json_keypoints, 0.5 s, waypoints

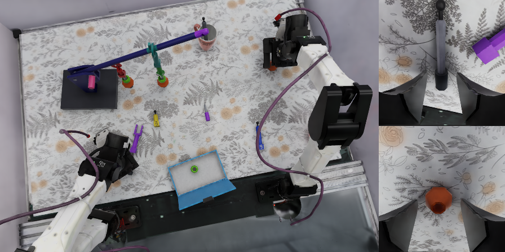R 453 -370 20, 38 -3 -92, -9 -100 0, 63. L 170 225 18, 19 8 -98, 40 -92 1, 44. Camera 116 9 883, 18 -3 -98, -18 -98 0
{"right": {"points": [407.0, -366.1, 130.4, 456.5, -328.6, 19.7, 449.2, -411.5, 19.6]}, "left": {"points": [146.8, 215.4, 135.0, 182.9, 195.5, 17.8, 157.1, 254.2, 17.4]}}

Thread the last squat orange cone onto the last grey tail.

{"right": {"points": [405.6, -365.9, 129.5, 453.0, -359.7, 18.9, 451.3, -379.7, 18.9]}, "left": {"points": [145.2, 215.7, 134.9, 173.8, 215.6, 17.9, 165.7, 233.8, 17.6]}}
